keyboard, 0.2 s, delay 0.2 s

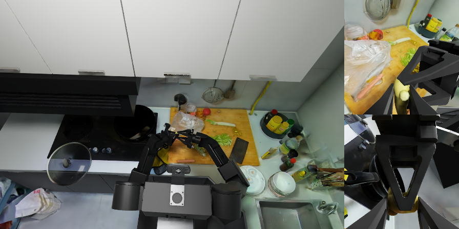R 60 1125 626, -97 3 25, 10 -87 49, 38. L 48 1122 628, 77 37 52, 63 -32 -71, 19. Camera 1368, 1 82 57, 100 -2 0

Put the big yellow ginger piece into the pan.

R> z26 L> x7
